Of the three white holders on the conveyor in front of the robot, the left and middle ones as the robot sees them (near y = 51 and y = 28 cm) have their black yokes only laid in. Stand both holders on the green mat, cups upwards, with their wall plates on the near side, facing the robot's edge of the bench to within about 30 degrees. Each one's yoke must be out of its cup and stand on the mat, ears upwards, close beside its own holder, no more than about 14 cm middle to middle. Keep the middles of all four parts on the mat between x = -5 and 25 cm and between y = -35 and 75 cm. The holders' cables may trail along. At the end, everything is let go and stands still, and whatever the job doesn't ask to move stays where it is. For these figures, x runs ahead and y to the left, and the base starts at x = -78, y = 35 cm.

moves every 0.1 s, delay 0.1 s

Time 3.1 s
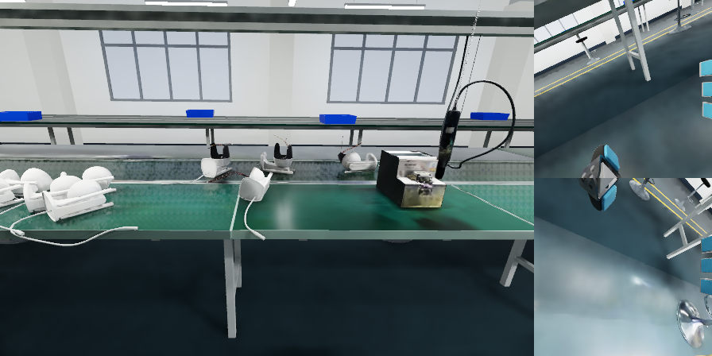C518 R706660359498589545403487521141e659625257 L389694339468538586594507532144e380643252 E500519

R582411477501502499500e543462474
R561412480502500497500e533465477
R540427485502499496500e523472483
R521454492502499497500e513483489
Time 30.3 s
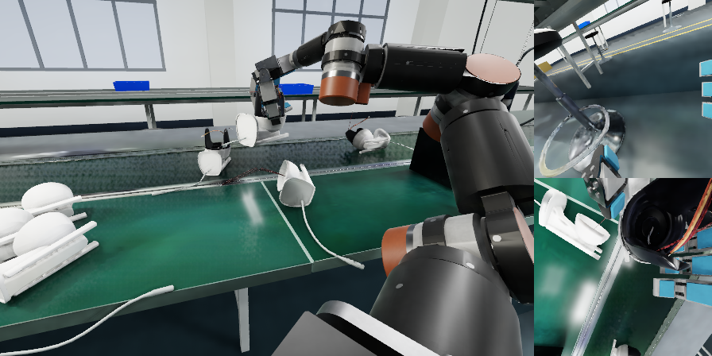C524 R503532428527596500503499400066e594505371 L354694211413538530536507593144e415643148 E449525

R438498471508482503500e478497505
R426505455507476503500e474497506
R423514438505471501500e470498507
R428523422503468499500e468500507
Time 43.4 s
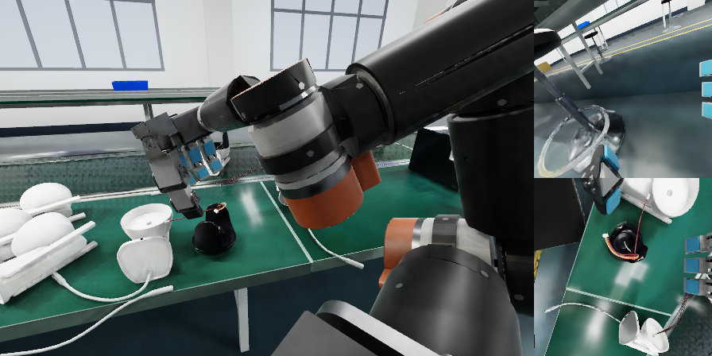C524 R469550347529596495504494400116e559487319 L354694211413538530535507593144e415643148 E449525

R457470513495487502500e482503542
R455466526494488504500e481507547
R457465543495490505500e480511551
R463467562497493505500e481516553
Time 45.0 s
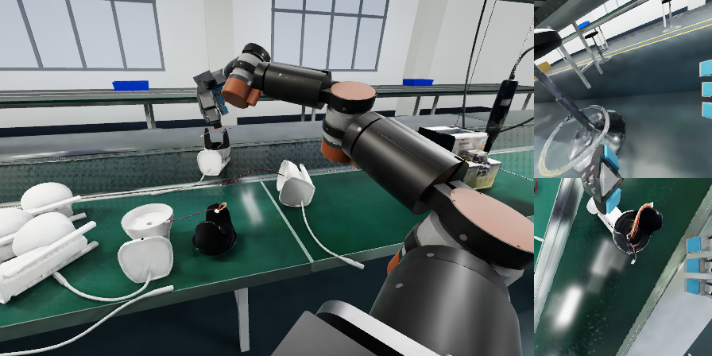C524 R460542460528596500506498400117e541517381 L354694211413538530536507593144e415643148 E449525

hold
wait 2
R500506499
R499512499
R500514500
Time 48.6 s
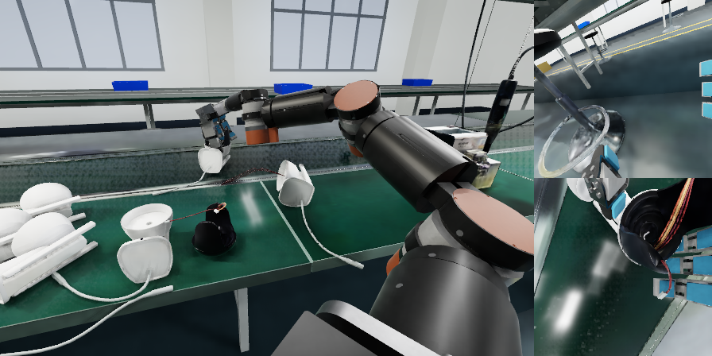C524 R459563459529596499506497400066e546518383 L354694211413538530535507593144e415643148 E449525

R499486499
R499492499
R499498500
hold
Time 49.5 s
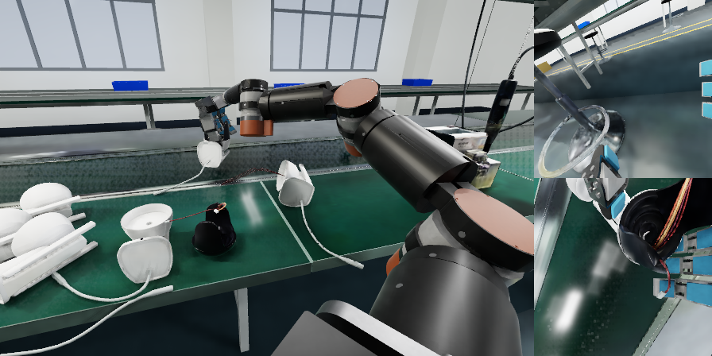C524 R459558458528596499507498400066e547517382 L354694211413538530535507593144e415643148 E449525

R509484479503493499500e525484494
R512483472504491499500e532482493
R515485465504490499500e538482491
R520489459502489499500e542483489
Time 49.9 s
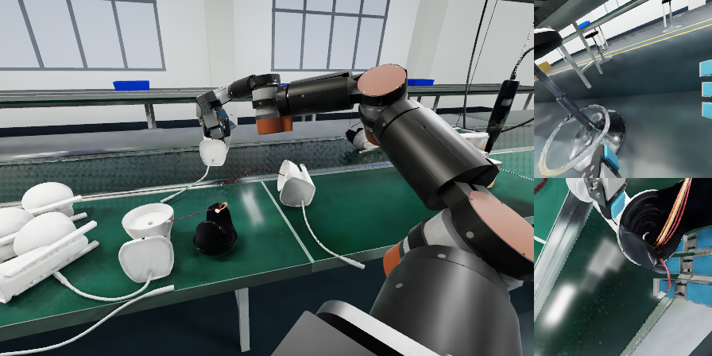C524 R463552447529595508518502402066e558510379 L354694211413538530535507593144e415643148 E449525

R522495452501488499500e545486487
R524500446500488499500e547489486
R525505442499487499500e547493486
R525508441498487500500e545498487
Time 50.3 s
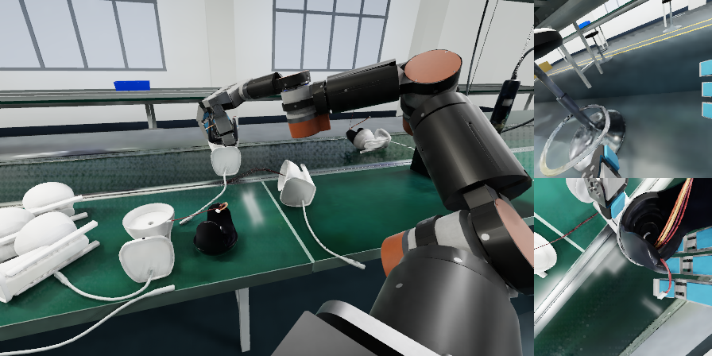C524 R472551425528595513536502407066e577505374 L354694211413538530535507593144e415643148 E449525

R524510442498488500500e541501487
R521511445497489500500e535503489
R517511452497491501500e529504491
R513508464498493501500e521504493
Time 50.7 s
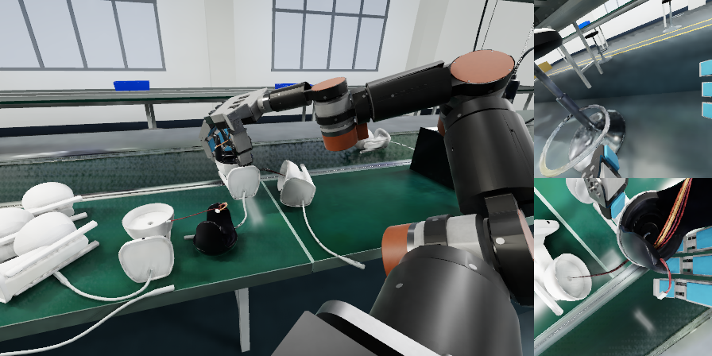C524 R481556400526596514552499415066e593505369 L354694211413538530536507593144e415643148 E449525

R509504480499496500500e512503496
R503501493e504501499
hold
hold
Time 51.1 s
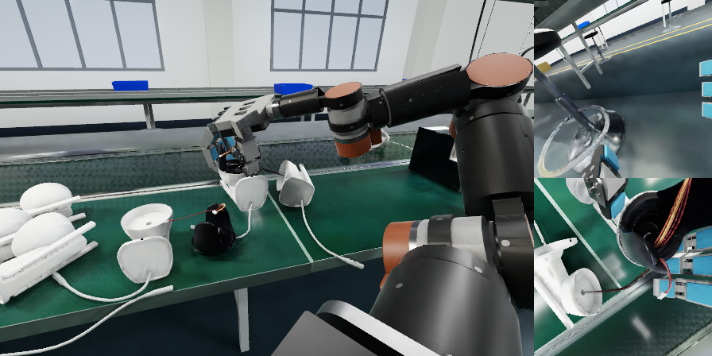C524 R484558393525596514556497417066e598506368 L354694211413538530536507593144e415643148 E449525

hold
hold
R498506499
R495511499
R496510499
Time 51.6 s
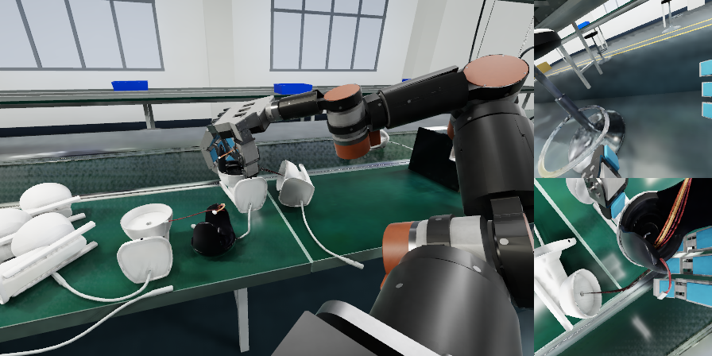C524 R483559393524596514556498417066e598507369 L354694211413538530536507593144e415643148 E449525

R499510500
R500513500
R500512500e499502502
R500506500500500500540e499498497
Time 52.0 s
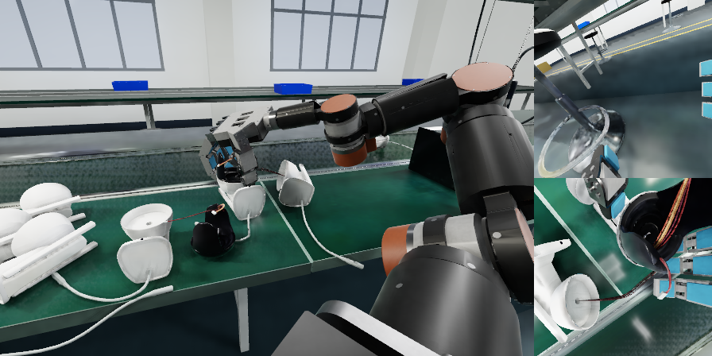C524 R483564393524596513556497417066e596509373 L354694211413538530535507593144e415643148 E449525

R501501501501500500540
R500500500500500500523
R500500500500500500508
hold
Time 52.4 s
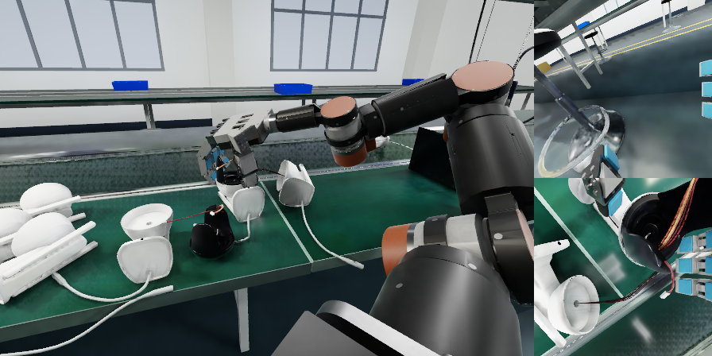C524 R483565393524596514556498417102e597509372 L354694211413538530536507593144e415643148 E449525

hold
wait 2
R501495501500492500500
R501490502500483500500
R501488504500482500500
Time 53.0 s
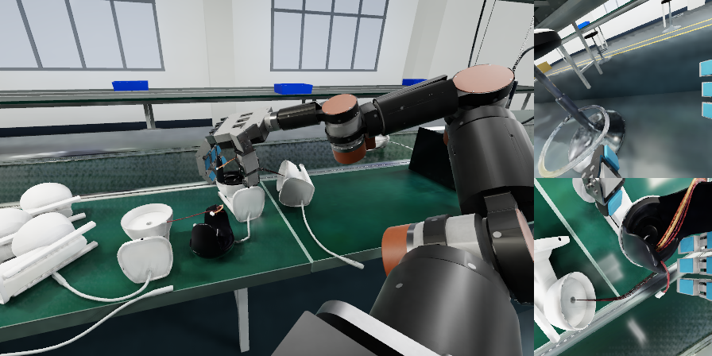C524 R483563393523596516564498423103e598511374 L354694211413538530536507593144e415643148 E449525

R501489504500482500500
R500489504500482500500
R500489504499483500500
R500489503499482500500
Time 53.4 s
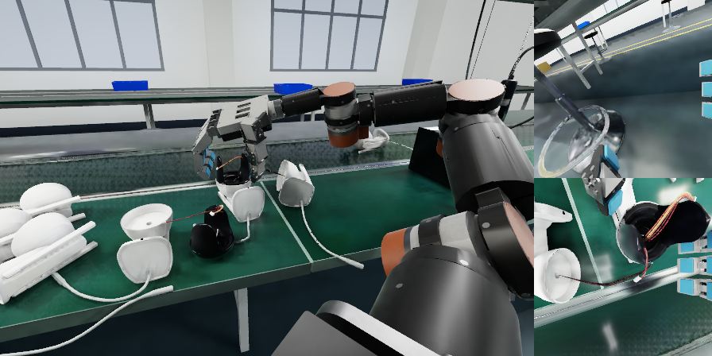C524 R483559394519596522581498442104e600516378 L354694211413538530535507593144e415643148 E449525

R500490503500482501500
R500490503500482500500
R499489503499482500500
R498494503500484500500
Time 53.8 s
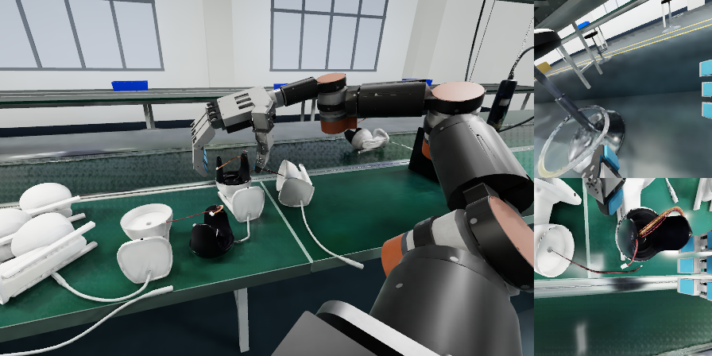C524 R483554395510596526595498470104e593517383 L354694211413538530535507593144e415643148 E449525

R498500502500486500500
R499501502500486500500
R499501502500486500500
R498501502500486500500
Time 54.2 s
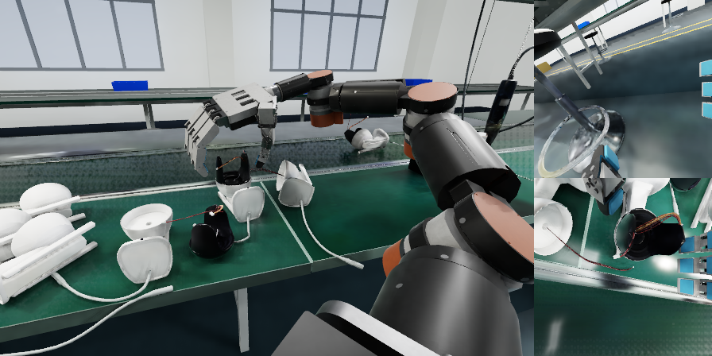C524 R483553395504596528600498493104e583518387 L354694211413538530535507593144e415643148 E449525

R497501502500486499500
R498501501500493499500
hold
hold
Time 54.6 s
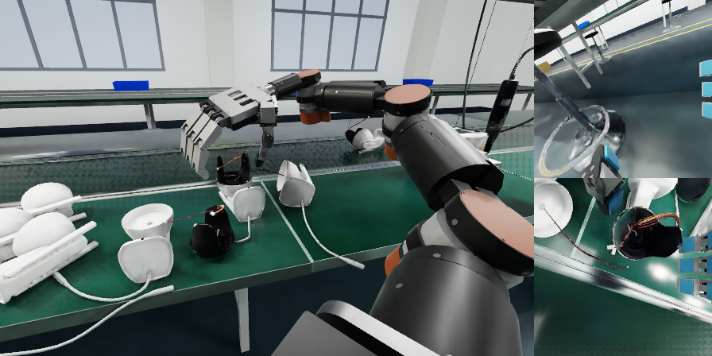C524 R482553396500596529600498507104e574519389 L354694211413538530535507593144e415643148 E449525

hold
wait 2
R501500502
R501499504499500500500
R501499503499500500460
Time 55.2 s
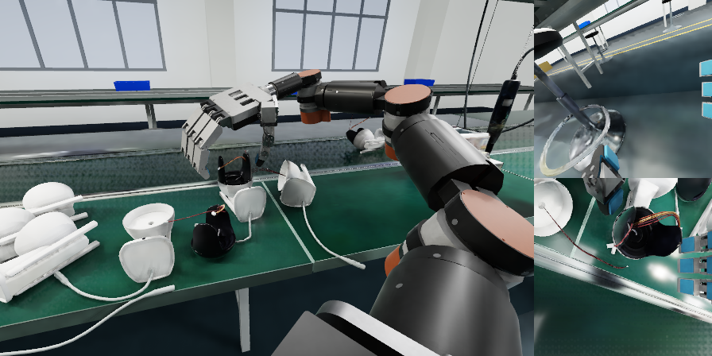C524 R483553397500596528600497507104e574519389 L354694211413538530535507593144e415643148 E449525

R500500501500500500460
R500501500500500500496
R500500500500500500493
hold
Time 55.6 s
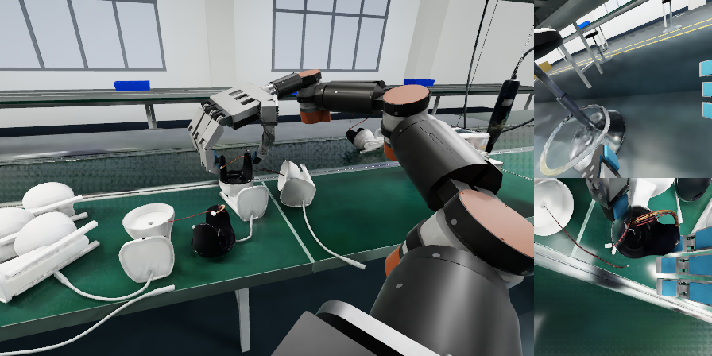C524 R483553397500596528600498507060e574519389 L354694211413538530535507593144e415643148 E449525

hold
hold
hold
hold
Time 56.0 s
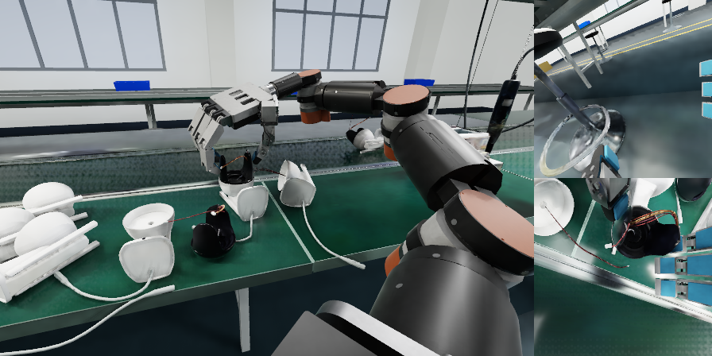C524 R483553397500596528600497507059e573519389 L354694211413538530535507593144e415643148 E449525

hold
R500494500
R500488500
R499486500
R499486500
R500486500
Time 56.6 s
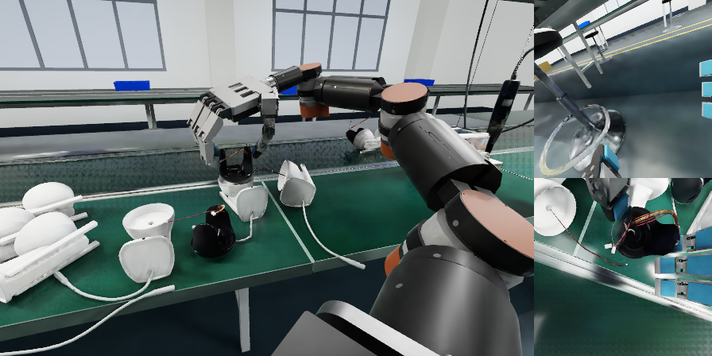C524 R483548397501596528600497507059e572518388 L354694211413538530535507593144e415643148 E449525

R500492500
hold
hold
hold
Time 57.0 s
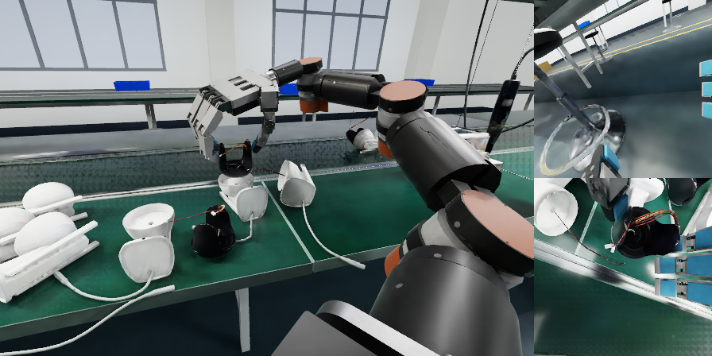C524 R483545397500596528600497507059e570517388 L354694211413538530535507593144e415643148 E449525

R496499498500500501500e499499499
R485497492500500503500e498496497
R472495485500502505500e496492493
R463495479500504505500e495488489
R460499477500506504500e493485486
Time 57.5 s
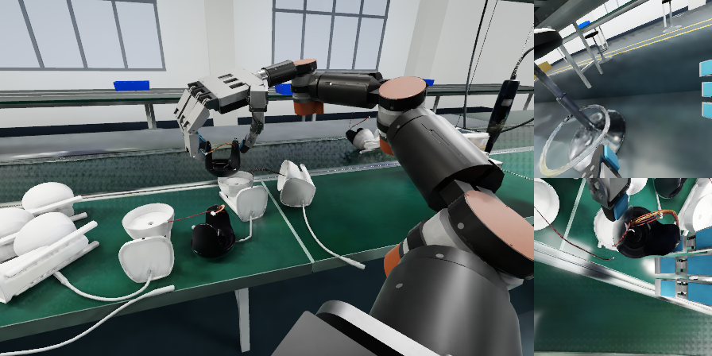C524 R474544393496596528600503504059e569515385 L354694211413538530535507593144e415643148 E449525

R462505480499509503500e493484483
R469513485498512500500e495483482
R477521492499514497500e495484481
R486526499499515495500e496486482
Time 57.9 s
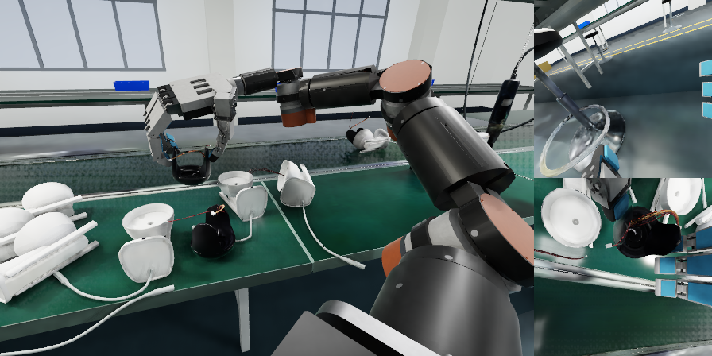C524 R458547386497596527599506488059e566508379 L354694211413538530535507593144e415643148 E449525

R495527504499515494500e497488484
R500523506500512494500e498491488
R502515504500507496500e499495493
R501506502e500498497
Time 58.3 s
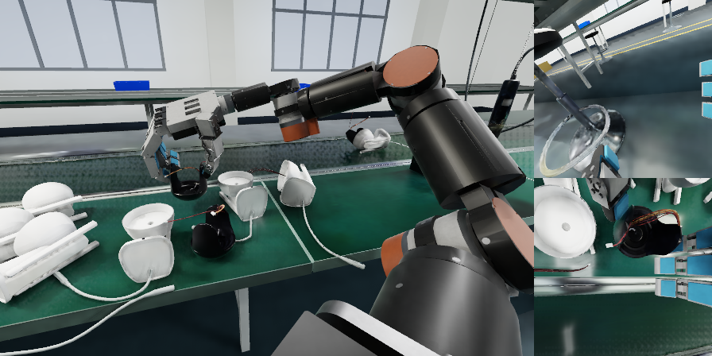C524 R456557388510596526595498469060e565504373 L354694211413538530535507593144e415643148 E449525

hold
hold
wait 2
R501506499
R501512499
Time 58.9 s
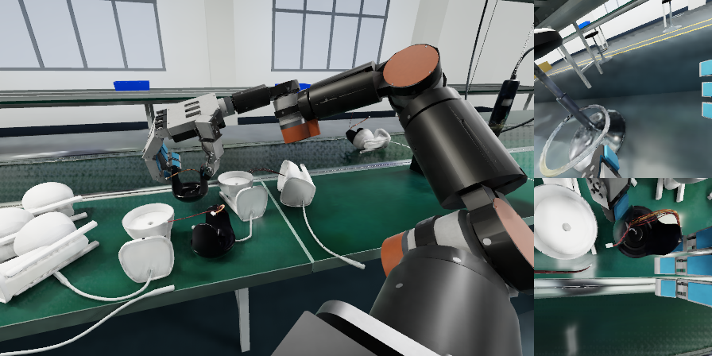C524 R456558388511596526595498468060e565504372 L354694211413538530535507593144e415643148 E449525

R500509499
R500509500
R500512500
R500512500
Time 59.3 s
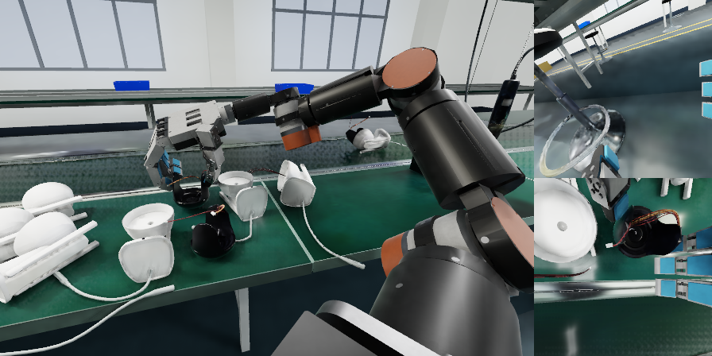C524 R456563388511596526595498468060e565505374 L354694211413538530535507593144e415643148 E449525

R500506500500500500540
R500501499500500500540
R500500499500500500527
R500500500500500500513
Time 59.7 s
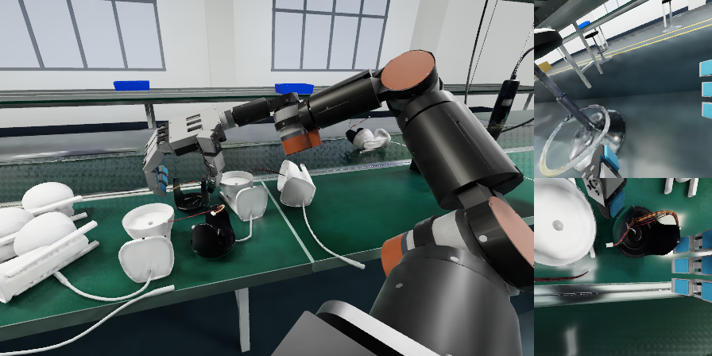C524 R456565388511596526595498468095e566506375 L354694211413538530535507593144e415643148 E449525

R500500500500500500506
hold
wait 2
R500494500
R500488500
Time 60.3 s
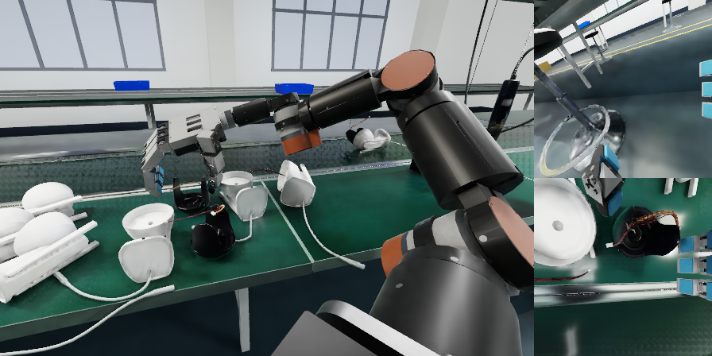C524 R456565388511596526595498468103e566505375 L354694211413538530535507593144e415643148 E449525

R500486501
R500486501
R500486501
R500486500500500500513
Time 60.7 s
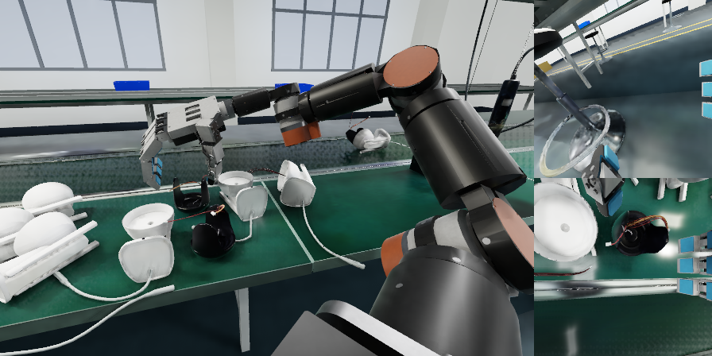C524 R456559388511596526595498468103e565504373 L354694211413538530535507593144e415643148 E449525

R500486500500500500513
R500489501501500500507
R500496501
hold
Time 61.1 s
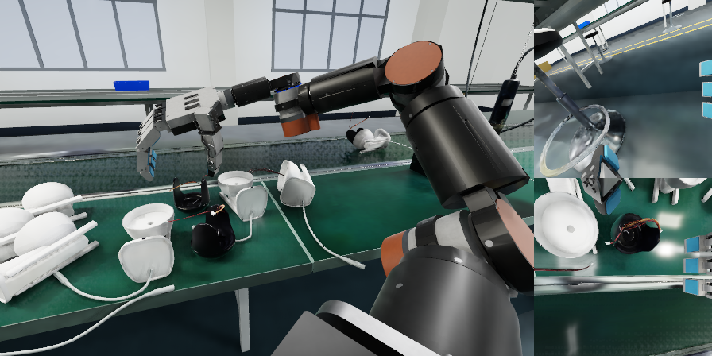C524 R456554388511596526595498468115e565502370 L354694211413538530535507593144e415643148 E449525

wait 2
R499491500498503501500e502498497
R498470501494511504500e509492489
R498447502489519507500e516486481
R500435500486522510500e520485476
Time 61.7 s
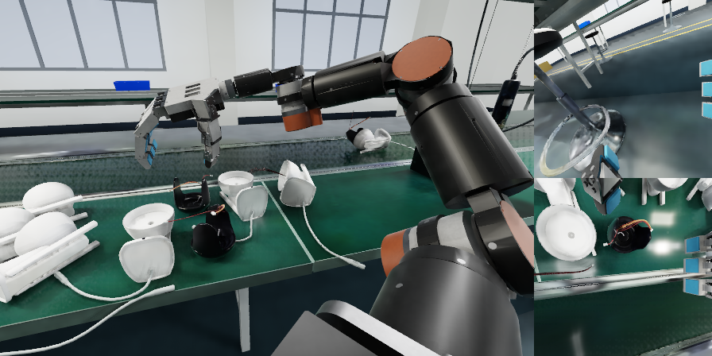C524 R456548388511597521592498461115e566501369 L354694211413538530535507593144e415643148 E449525

R502439499487520511500e520487477
R503459498492512507500e514492485
R502483499497504503500e505497494
R501497500
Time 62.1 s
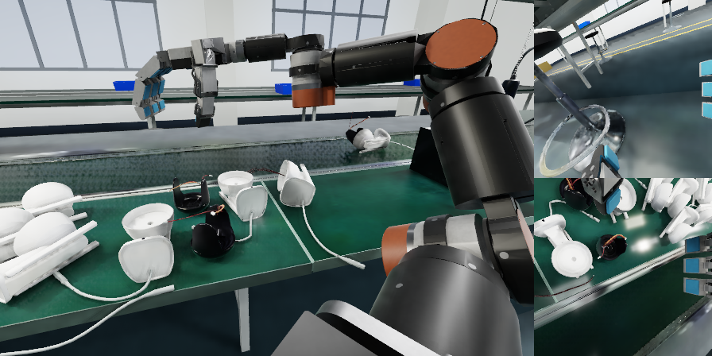C524 R457524388500600500578500437116e574496360 L354694211413538530536507593144e415643148 E449525

hold
hold
hold
hold
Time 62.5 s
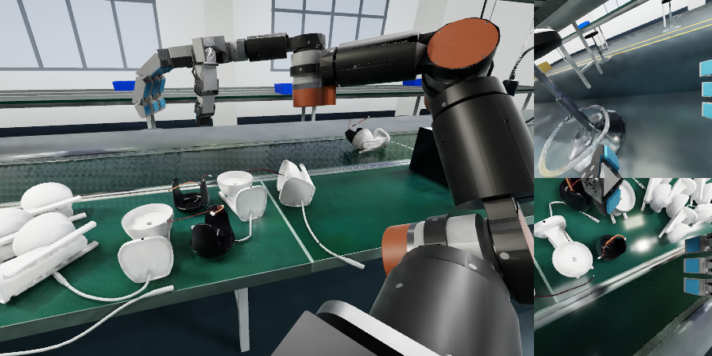C524 R457524388500600500578500437116e574495360 L354694211413538530535507593144e415643148 E449525

hold
hold
hold
hold
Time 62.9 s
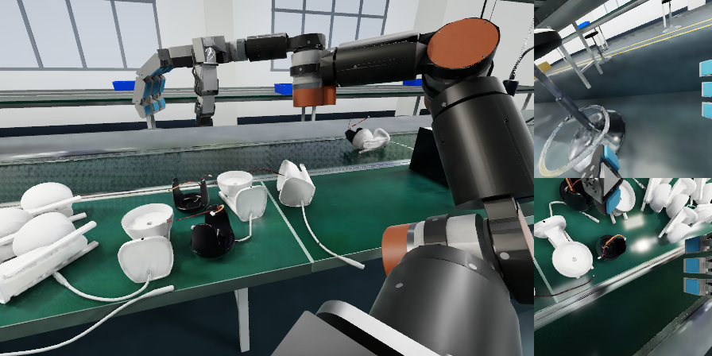C524 R457524388500600500578500437116e574495360 L354694211413538530535507593144e415643148 E449525

hold
hold
hold
hold
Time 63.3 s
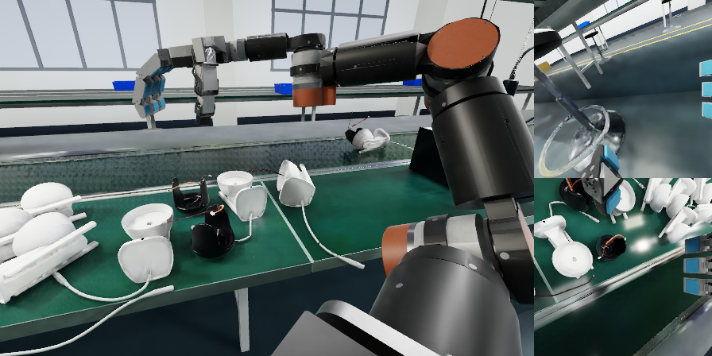C524 R457524388500600500578500437116e574495360 L354694211413538530535507593144e415643148 E449525

hold
hold
hold
hold
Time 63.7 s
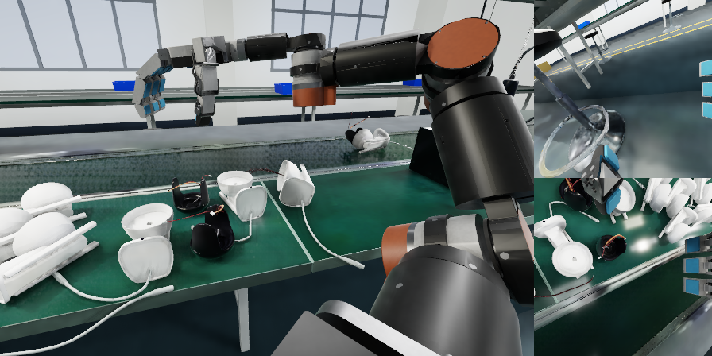C524 R457524388500600500578500437116e574495360 L354694211413538530535507593144e415643148 E449525

done
